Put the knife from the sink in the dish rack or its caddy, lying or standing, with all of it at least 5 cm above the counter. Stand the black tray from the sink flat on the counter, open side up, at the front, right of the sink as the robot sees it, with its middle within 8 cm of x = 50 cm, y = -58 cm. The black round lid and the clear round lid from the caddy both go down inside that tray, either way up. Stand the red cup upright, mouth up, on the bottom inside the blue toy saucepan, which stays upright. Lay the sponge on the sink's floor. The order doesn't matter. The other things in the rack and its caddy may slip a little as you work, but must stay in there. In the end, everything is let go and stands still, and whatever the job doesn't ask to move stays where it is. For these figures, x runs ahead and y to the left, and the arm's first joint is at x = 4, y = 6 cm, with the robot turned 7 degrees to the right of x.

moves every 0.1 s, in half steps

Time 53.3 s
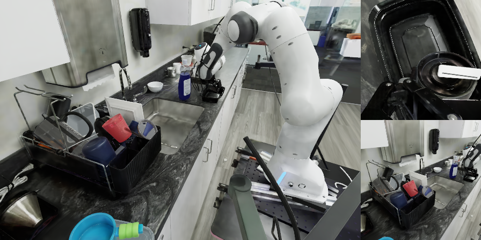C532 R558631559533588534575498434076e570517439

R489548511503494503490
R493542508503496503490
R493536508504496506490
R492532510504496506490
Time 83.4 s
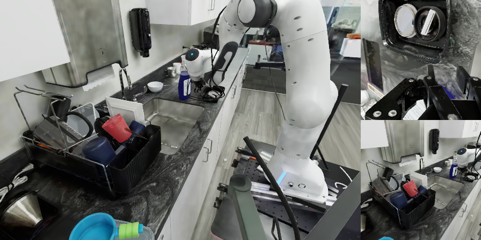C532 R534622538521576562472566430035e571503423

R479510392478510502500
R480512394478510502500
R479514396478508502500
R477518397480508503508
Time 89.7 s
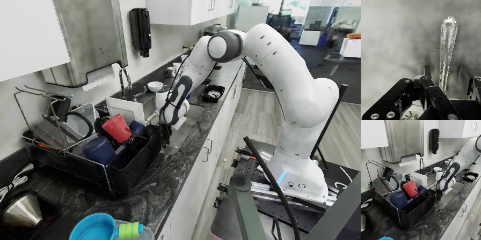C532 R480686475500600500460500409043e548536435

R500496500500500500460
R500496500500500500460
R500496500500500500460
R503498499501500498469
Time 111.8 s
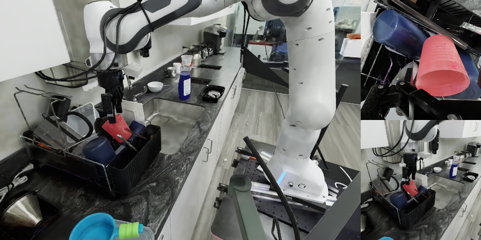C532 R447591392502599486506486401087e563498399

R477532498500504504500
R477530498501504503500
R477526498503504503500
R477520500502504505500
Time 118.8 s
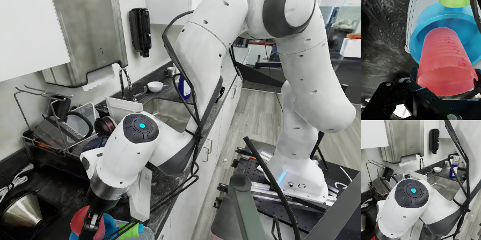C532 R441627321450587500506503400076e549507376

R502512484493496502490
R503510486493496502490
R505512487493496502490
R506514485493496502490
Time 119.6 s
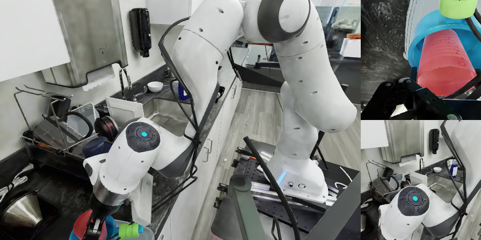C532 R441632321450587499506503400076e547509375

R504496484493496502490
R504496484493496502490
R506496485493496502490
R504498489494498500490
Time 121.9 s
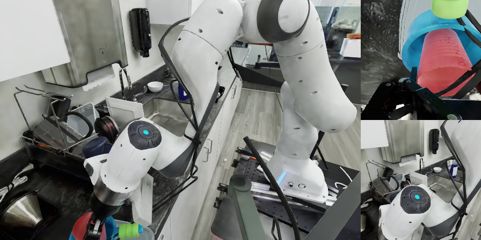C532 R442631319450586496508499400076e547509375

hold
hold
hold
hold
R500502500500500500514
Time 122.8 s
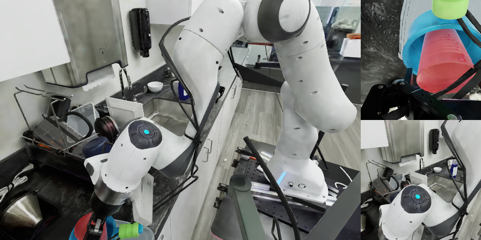C532 R442631319450586496508500400088e548509376

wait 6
R500486500
R504474500
R506438500
R511408504
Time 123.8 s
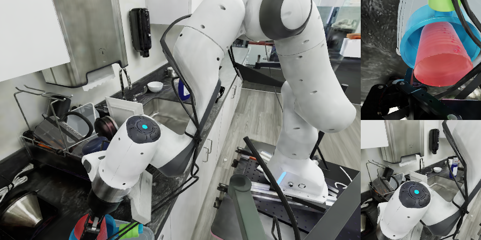C532 R441627318450586494508498400088e550507376

R514374509
R518350513
R520362516506502500500
R521384517506502500500
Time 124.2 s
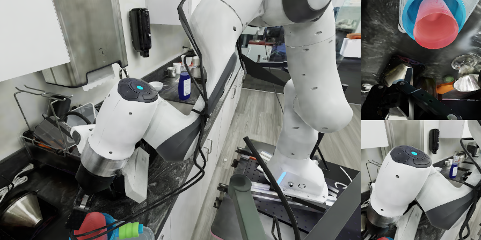C532 R441606318449586493508497400088e558500379

R521432517506500500500
R517472513
R513496511
R507506509
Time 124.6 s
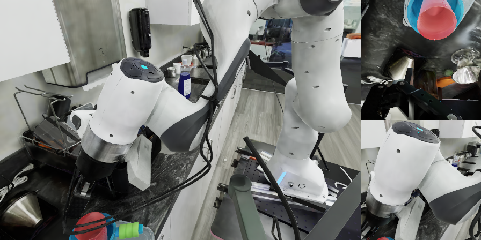C532 R443600319449586495509499400088e564496379

R503504508
R502500505
R500498504
hold
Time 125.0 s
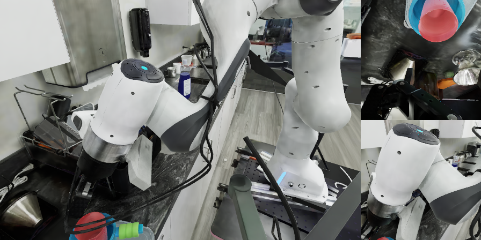C532 R444600319449586495509499400088e564496379

hold
hold
hold
hold
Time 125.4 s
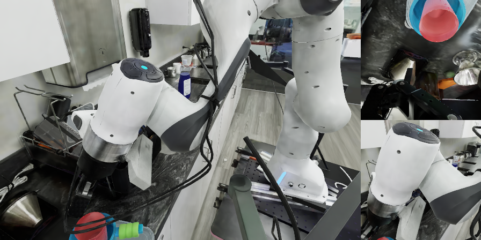C532 R444600319450586495509500400088e564496379

hold
hold
hold
hold
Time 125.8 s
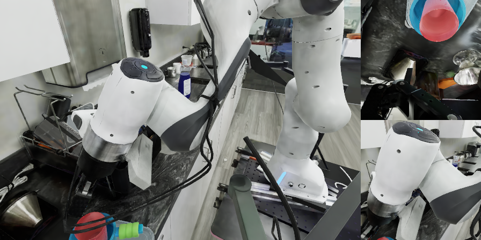C532 R444600320449586496509500400088e564496379

hold
hold
hold
hold
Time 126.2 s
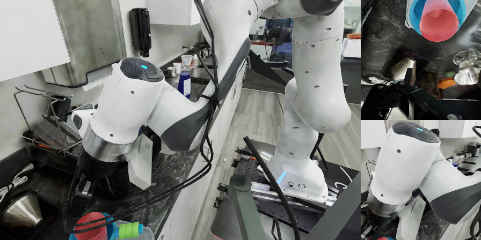C532 R444600320449586496509500400088e564496379

hold
hold
hold
hold
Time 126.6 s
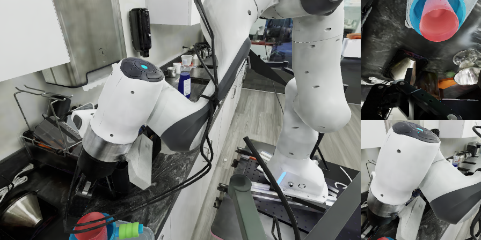C532 R444600320449586496509500400088e564496379

done
